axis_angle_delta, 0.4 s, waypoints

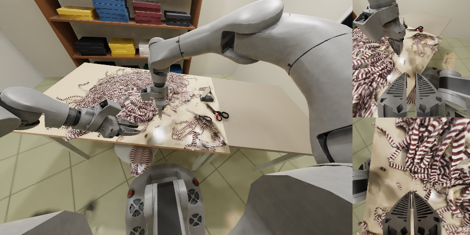R 497 1 47, -1 1 -100, 100 -3 -1, 5. L 359 123 125, 26 -59 -77, -91 -40 0, 29. Base. Head -10 51. Camera 47 13 592, 61 -16 -77, -15 -98 9

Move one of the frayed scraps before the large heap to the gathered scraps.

right position: 7.6 -17.7 -1.3; rotation: 0.19 -0.06 -0.98 29.2; gripper: 0.0
left position: 0.1 0.0 0.0; rotation: -0.27 -0.65 0.71 0.2; gripper: 3.0
base: 0.0 0.0 0.0
head: 0.0 -0.1
